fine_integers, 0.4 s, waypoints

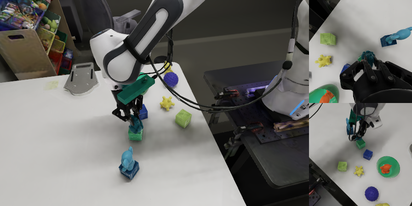R 595 -55 132, -19 28 -94, 83 56 0, 26. Camera 611 400 726, -14 -66 -74, -98 21 0
59469,-5480,13173,-13256,-25006,-2258,2633

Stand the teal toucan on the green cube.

59581,-7215,11602,-12649,-24978,-1783,17
